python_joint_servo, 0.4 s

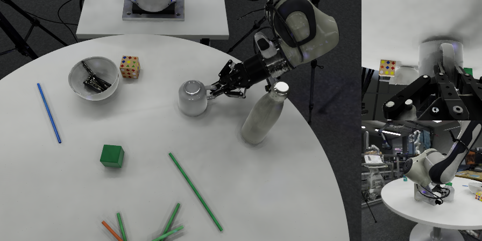R joints 47 39 -5 -107 -41 105 148, 470 207 66, 13 -81 -58, 98 18 -3, 16. Camera 904 100 688, -47 1 -88, 0 100 1
arm.servo_j([0.826, 0.673, -0.086, -1.867, -0.721, 1.826, 2.583])
arm.gripper.move(0.016)

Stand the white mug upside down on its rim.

arm.servo_j([0.878, 0.774, -0.109, -1.774, -0.721, 1.742, 2.599])
arm.gripper.move(0.000)
